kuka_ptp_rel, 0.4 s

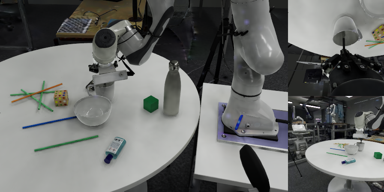R joints 18 19 -16 -124 -63 145 117, 610 -69 135, 30 -58 -75, 88 48 -2, 7. Camera 176 972 775, 19 -80 -57, -97 -23 0

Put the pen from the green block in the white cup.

PTP_REL {A1 0.32, A2 0.49, A3 -0.16, A4 0.08, A5 -0.77, A6 -0.08, A7 0.89}
GRIP(0.0)
